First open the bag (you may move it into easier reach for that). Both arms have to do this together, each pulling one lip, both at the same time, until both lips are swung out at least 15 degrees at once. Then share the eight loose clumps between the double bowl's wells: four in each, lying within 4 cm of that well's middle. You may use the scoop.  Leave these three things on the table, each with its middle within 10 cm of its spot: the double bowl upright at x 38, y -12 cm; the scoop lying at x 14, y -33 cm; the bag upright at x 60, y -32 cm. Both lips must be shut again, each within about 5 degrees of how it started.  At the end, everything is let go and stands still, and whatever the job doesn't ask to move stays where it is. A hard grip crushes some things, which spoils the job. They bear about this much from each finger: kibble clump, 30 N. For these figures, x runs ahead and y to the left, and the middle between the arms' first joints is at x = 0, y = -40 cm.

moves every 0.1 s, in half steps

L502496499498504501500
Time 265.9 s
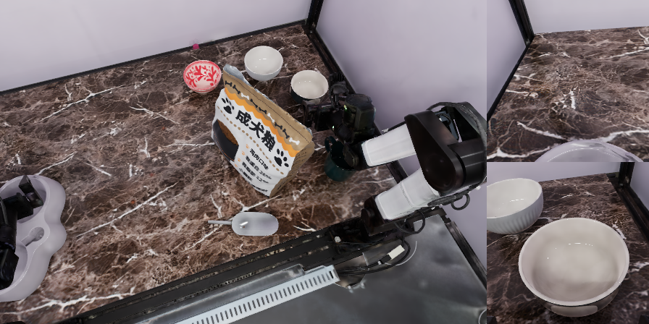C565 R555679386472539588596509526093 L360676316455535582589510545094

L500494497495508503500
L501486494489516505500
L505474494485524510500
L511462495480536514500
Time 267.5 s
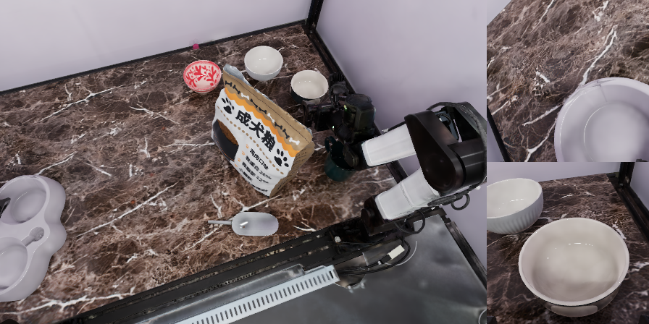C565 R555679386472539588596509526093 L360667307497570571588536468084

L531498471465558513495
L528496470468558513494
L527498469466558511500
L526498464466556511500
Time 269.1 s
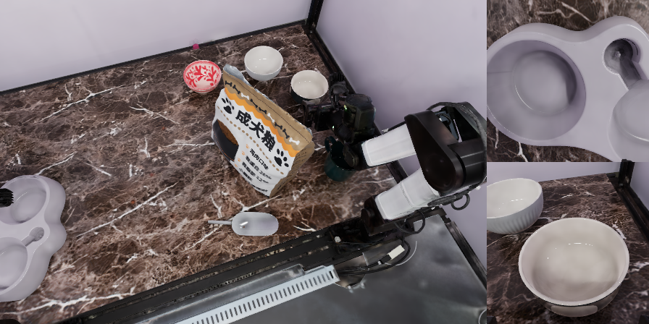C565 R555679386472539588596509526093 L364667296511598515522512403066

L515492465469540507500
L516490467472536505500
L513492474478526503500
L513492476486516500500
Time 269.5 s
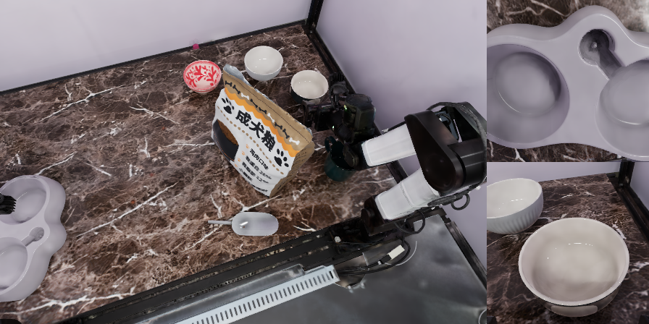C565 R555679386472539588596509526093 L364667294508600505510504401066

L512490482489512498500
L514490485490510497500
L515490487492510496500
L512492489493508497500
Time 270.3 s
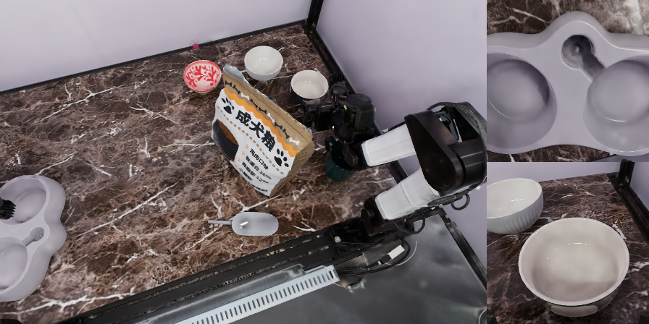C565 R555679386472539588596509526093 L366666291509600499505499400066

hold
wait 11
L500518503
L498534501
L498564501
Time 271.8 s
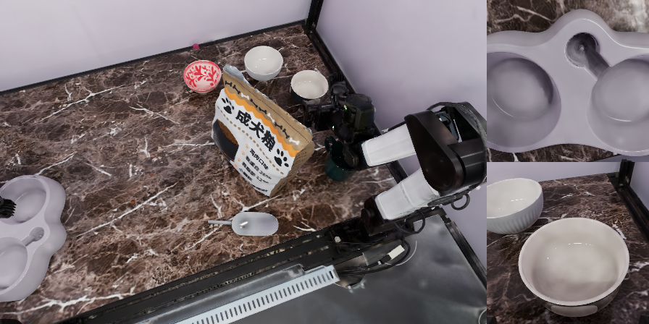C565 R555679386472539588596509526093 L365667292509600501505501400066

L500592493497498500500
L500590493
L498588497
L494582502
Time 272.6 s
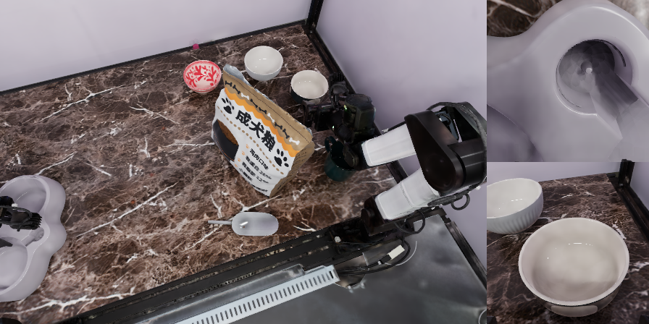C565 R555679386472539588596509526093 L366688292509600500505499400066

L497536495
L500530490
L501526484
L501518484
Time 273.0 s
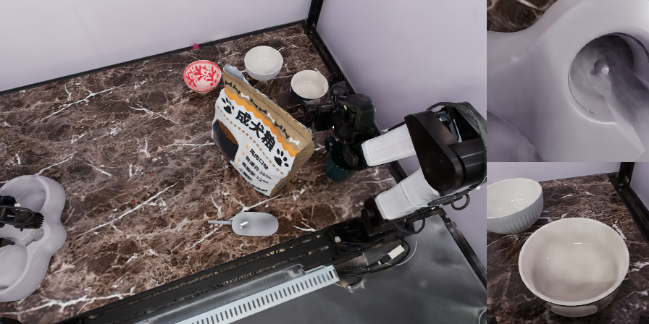C565 R555679386472539588596509526093 L365690293508600502505501400066

L503514483
L505514482494496499494
L503514480494496499494
L505512482494498499488
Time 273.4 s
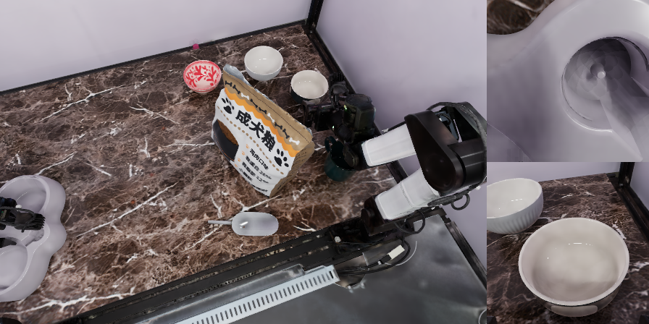C565 R555679386472539588596509526093 L366691292509600501505500400060

L502508489497498500488
L499504496498498501488
L496500498500498500488
L497500500500498500488
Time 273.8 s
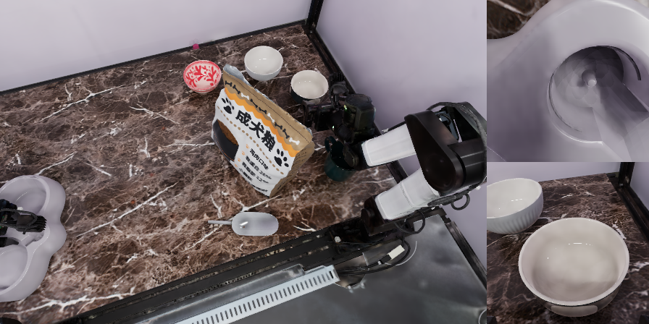C565 R555679386472539588596509526093 L366692291509600500505500400048

L497500500500500500488
L500500500500500500494
L500500500500500500494
L500486500500500500494
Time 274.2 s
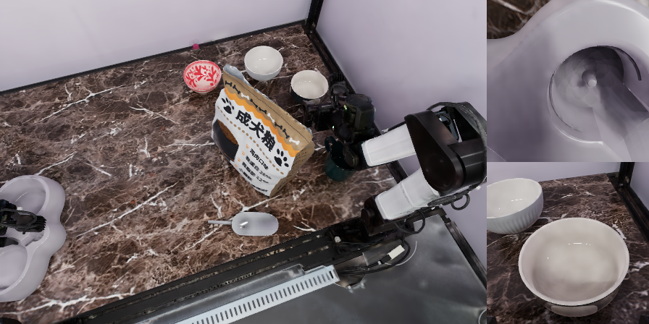C565 R555679386472539588596509526093 L366692291509600500506500400048

L500472500500500500504
L500458500
L500444500
L498446501
L496454505
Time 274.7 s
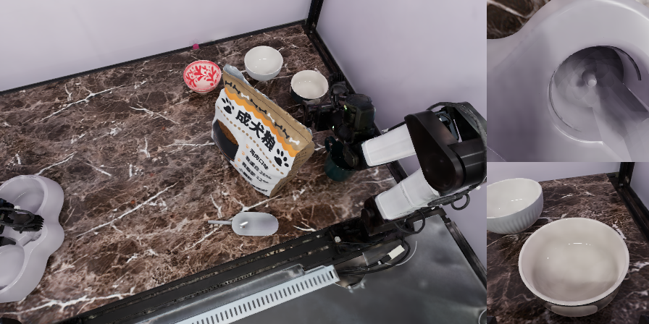C565 R555679386472539588596509526093 L366690291510599498506498400048

L498464504
L498468504
L496470505
L496470508505500504500
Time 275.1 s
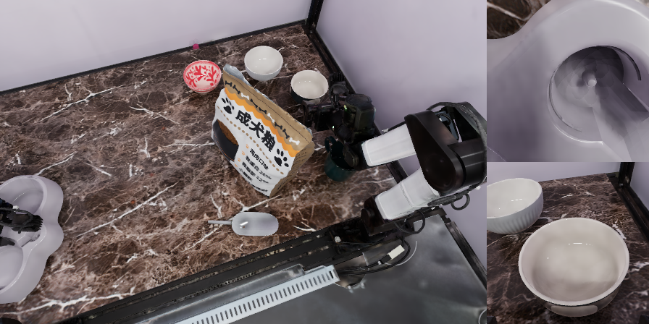C565 R555679386472539588596509526093 L366688290510599498506497400048

L496472508505500504500
L497480507
L498492501
hold
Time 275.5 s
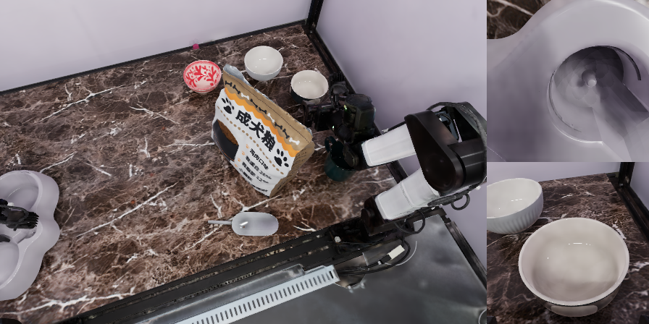C565 R555679386472539588596509526093 L366685291509600500506500400048

L499504498
L500504500
L498504501
L498504501
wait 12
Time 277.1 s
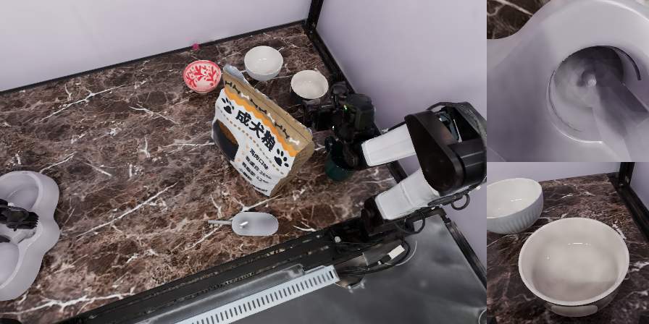C565 R555679386472539588596509526093 L366685291509600500506499400048

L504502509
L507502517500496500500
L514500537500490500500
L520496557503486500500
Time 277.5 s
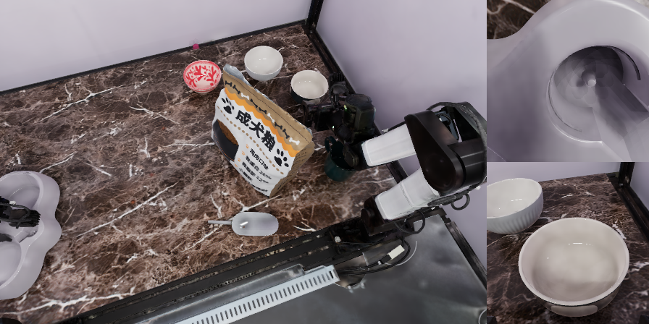C565 R555679386472539588596509526093 L366686293509600499509498400048

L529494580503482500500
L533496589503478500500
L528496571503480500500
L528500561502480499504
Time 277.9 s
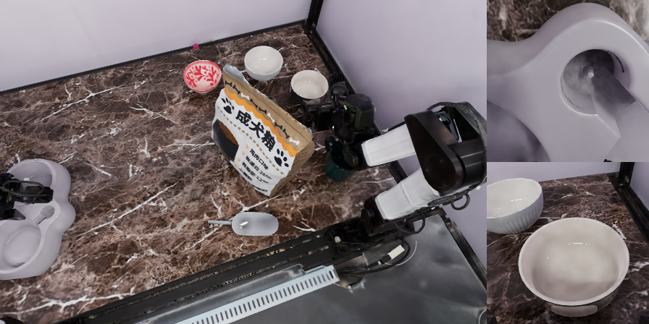C565 R555679386472539588596509526093 L369686305508600500516499401042

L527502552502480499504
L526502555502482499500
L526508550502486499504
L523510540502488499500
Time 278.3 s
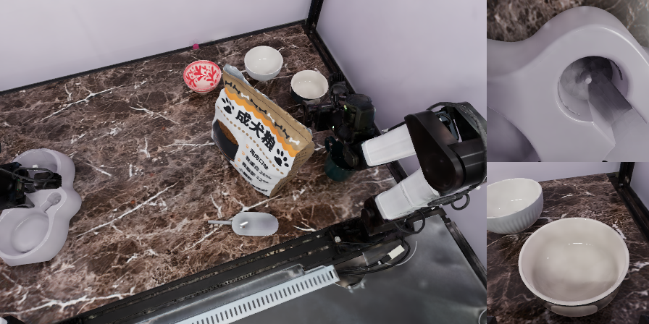C565 R555679386472539588596509526093 L372687312508600501523499403037

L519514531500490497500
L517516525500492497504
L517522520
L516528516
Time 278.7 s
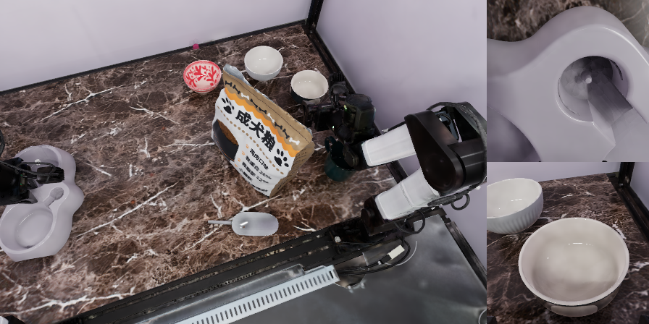C565 R555679386472539588596509526093 L372687314508600501527499404037

L516534513
L515534511
L515538511
L515542511
L515540511
L515540511
L515540511499498498528
L515540511499498498528
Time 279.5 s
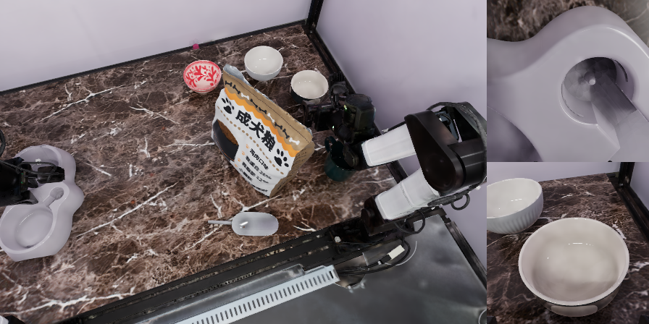C565 R555679386472539588596509526093 L372688315507600502528500404052

L516538508499500498521
L516520498
L513508498
L509502499
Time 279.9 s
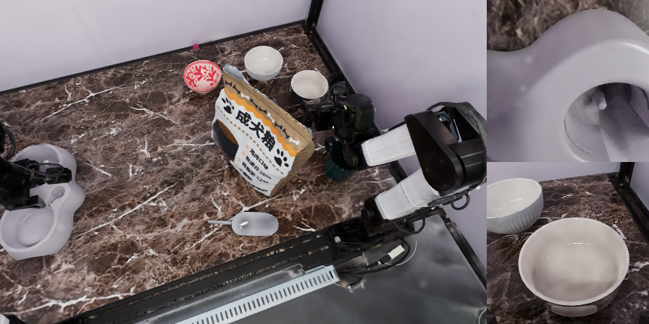C565 R555679386472539588596509526093 L374692316507600502528499404063

L504498499
L503498498
L503498498
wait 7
R500488497500498500483 L500474497
R500476497499496498483 L500448497
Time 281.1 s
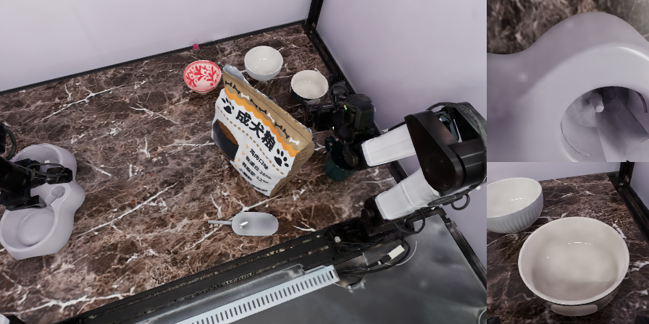C565 R555679386472539588596509526083 L374692316508600501528498404063

R501444492498494497472 L499424498
R501416492497490495482 L496400505
R499400491495486493483 L505412507
R495406486490484492493 L514438500
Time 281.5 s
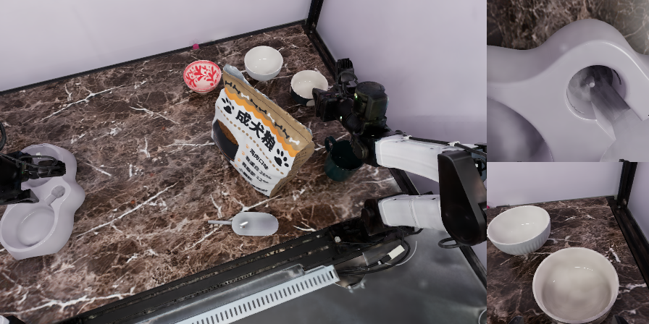C565 R556663386470534589595508529057 L375683316509600502527499404063

R493432476480482489500 L523466491500502500500
R486450466475480488500 L539476492499504498492
R480448461476480487500 L550478491500504500492
R473444458479480488500 L561476489502506499494
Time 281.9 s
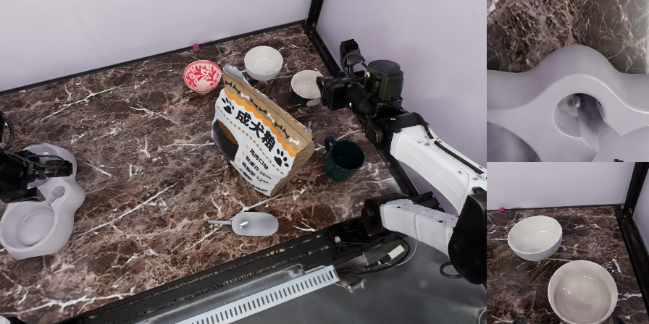C565 R554650383466540585594506535055 L381681316510600501524498403056

R462442453482478488500 L575476484502506499495
R453444450482478488500 L579478481502506499495
R448446446482476488500 L584480480500504500500
R463462458486484490500 L560484485
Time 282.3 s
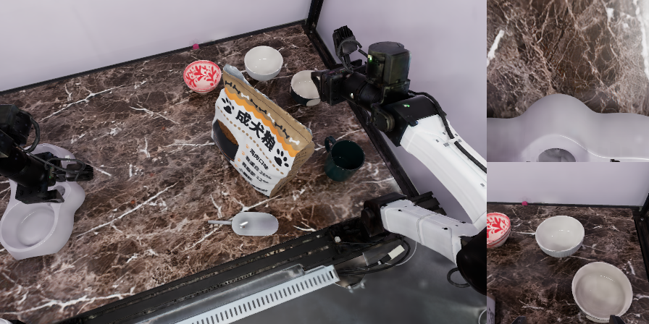C565 R547640377459546578589504545055 L395679314511599501517499401052

R468460459488486489500 L560484487500500500500
R467456457488486489500 L561484486500500500500
R458438454489484488500 L576484483500504500500
R469446466493488490500 L563484485
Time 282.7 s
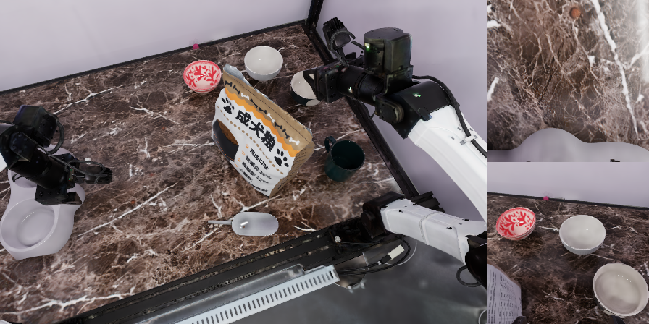C565 R540631371453550573585504553055 L407678313511599500513499401052

R471456466490490490500 L561482486502502499492
R472464464488492486500 L561482486502500499492
R461448459488488486500 L575482484502502499494
R470452467492492489500 L562482488
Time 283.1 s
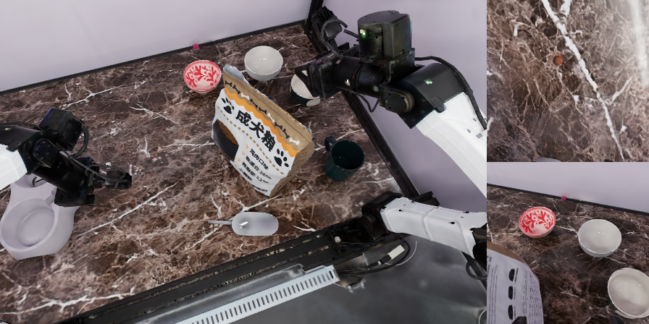C565 R534623366449554567580502560055 L418678310512599499509498400044

R474462467490494490500 L562480491502502499500
R474472462488494489500 L564478497502500499500
R462460453488490489500 L578474496503504498500
R470464465493494493500 L566476503
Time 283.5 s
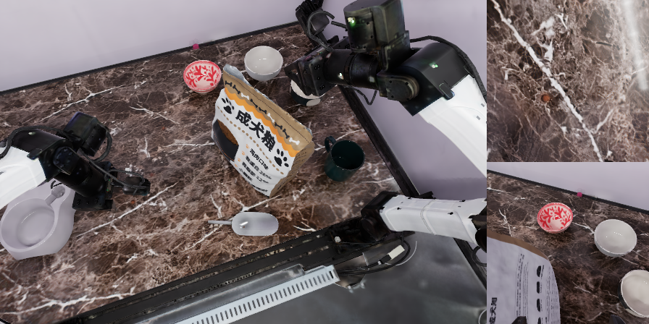C565 R527617360447559561576500566055 L429676307513599499504498400044

R470476460491496491500 L567486504503502498500
R468490454490496490500 L568494503500500500500
R455486446490492490500 L583498503500502500500
R468486461493496493500 L567498504
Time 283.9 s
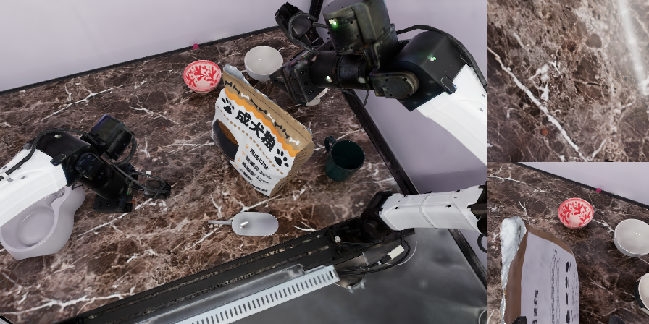C565 R519614353445563555570500571055 L441675306514599498500498400044

R477492467493500493500 L564502504502500499500
R478498469493502493500 L566504507502500499500
R470500460495498493500 L583506507503502498500
R475498468 L571506511
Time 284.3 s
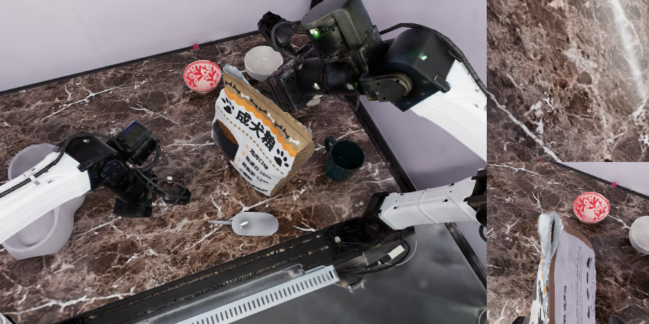C565 R514615346444567550567500574055 L451677303514599496496497400044

R487498482498502497500 L572510508504502499500
R493492490 L574512514506500498500
R490492490499504498500 L589514515507502495500
R490492490 L575512516508502497500
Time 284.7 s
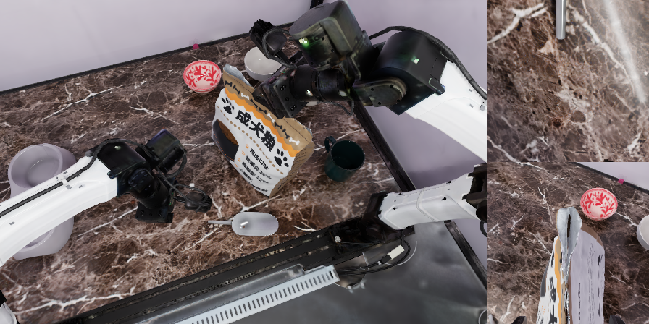C565 R511616344445568548566500575055 L462679301514599495493496400044

R497492495 L575514516507500495500
R501490502 L580512517507500495500
R504490502 L589512518508502494500
R502488503 L578512514507502495500
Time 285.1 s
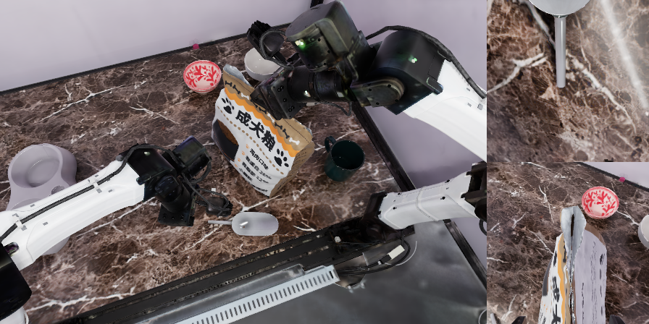C565 R511615343446568549566500575055 L473682300514599495490496401044

R501492502 L565512513505502497500
R501496502 L555508515507500495500
L552506518507498495500
L545506512
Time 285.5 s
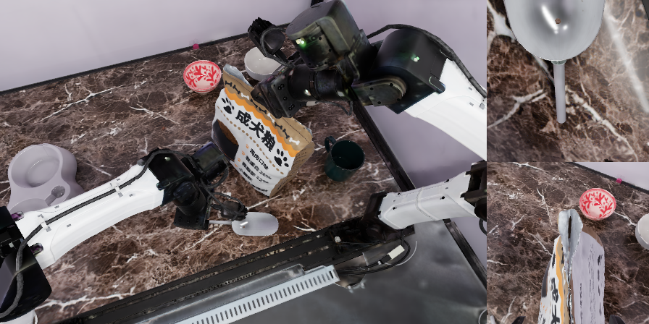C565 R511614344446568550567500574055 L480684300515599495488497401044

L544504513505500497500
L536502516505500497500
L529502516
L525502514
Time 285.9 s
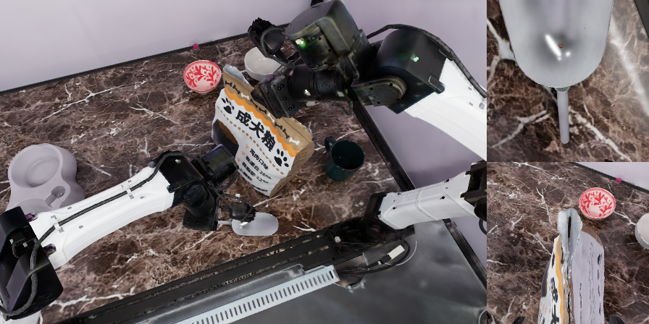C565 R511615344446568550568499574055 L485685300516599496487498401044

L525504512
L527504510
L521504509
L515502511
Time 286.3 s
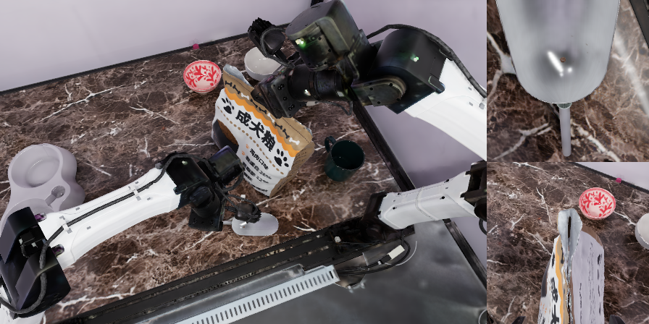C565 R511615344446568550568499574055 L488686300516599496487498401044

L511500512
L506498513
L505498511
L500500507
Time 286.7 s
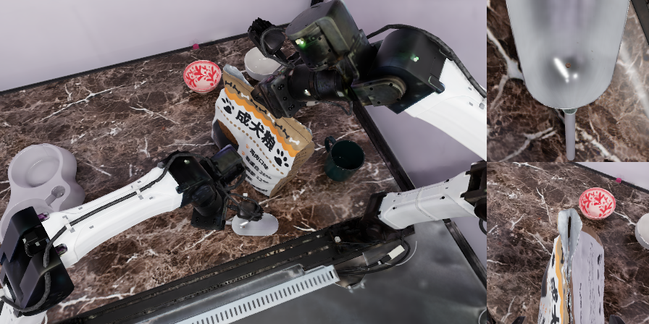C565 R511615344446568550568499574055 L489685300517598496488498401044

L499500506
L499502506
L498502504
L497500502
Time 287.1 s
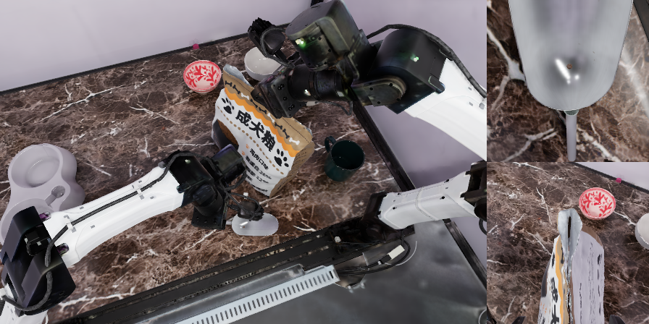C565 R511615344446568550568499574055 L489686301517598496488498401044

L497500502
hold
hold
hold
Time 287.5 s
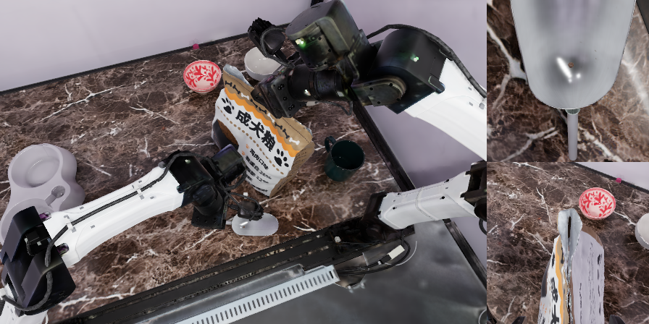C565 R511615344446568550568499574055 L489686301516599497488499401044

hold
R495508503 L502510499
R490518507 L503518498
R485536510 L505534497
R479554515500502500500 L507550495
R480564514 L509566491
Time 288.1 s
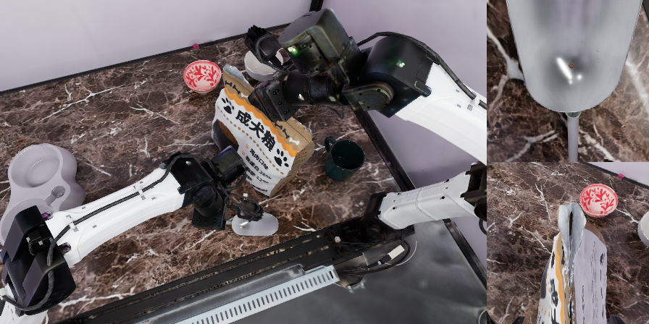C565 R510620344447569549568499574055 L489688301516599497488499401044

R480556514 L511574492
R486538512502502506500 L514564492
R491522509503502508500 L514552495
R495504506503502508500 L513534498
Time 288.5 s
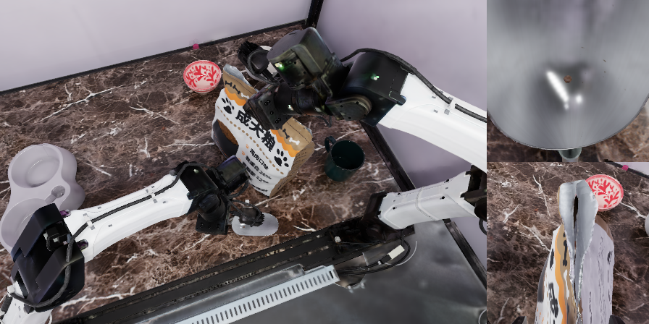C565 R508628345448570549568499574055 L490696300515599496488498401044

R498498504503502508500 L508526497
R501496502502502506500 L505522497
L503520493
R506500501 L501518492
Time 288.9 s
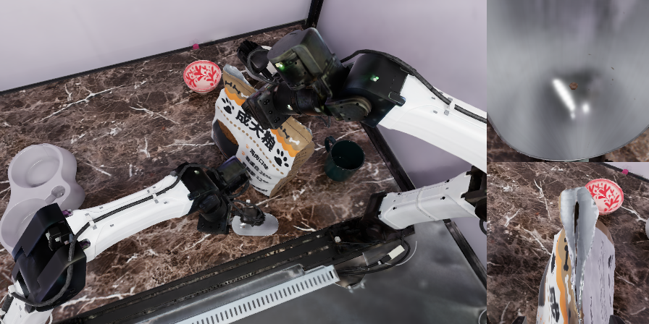C565 R507627346447569549568499574055 L491697301516599497488499401044

R506502501 L501518492
R504502502501502502460 L501518492498500501460
R501500502501502502460 L500516493498500501460
R500500503501502502460 L500510497500500500472
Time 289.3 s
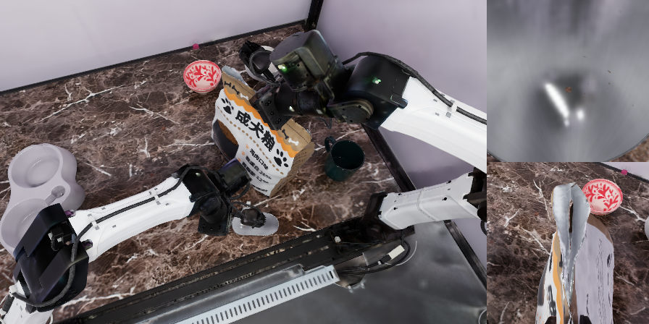C565 R508627346447568550568499573015 L491698300516599497488499401008

R498500501500500500484 L500508497500500500493
R498498501500500500487 L498508497500500500492
R498498501500500500488 L499506498500500500492
R498498501500500500488 L498508497
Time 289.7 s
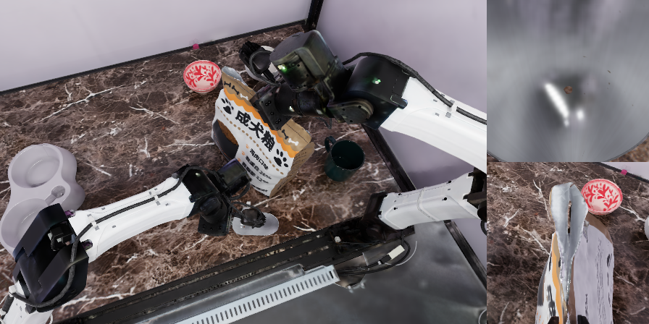C565 R508627346447568550568499573014 L491698300516599497488499401008

R498490501 L498500497
R498480501 L498492497
R498460501 L499476498
R498440501 L498458497
R500432500 L499452498
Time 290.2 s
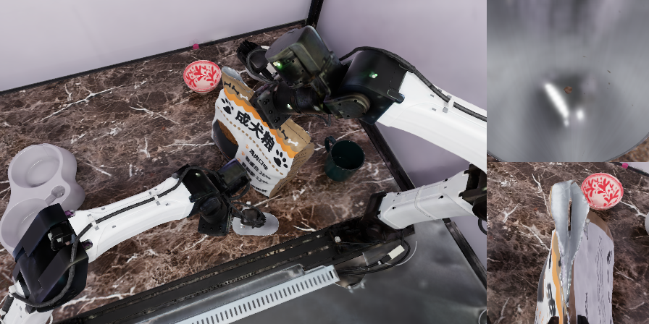C565 R508627345450572548568499573014 L491698300516599497488499401008

R501424502505500507490 L502444499
R500424503509500513490 L503446500
R496424505512500516490 L506448505
R491424509514500520490 L507454507
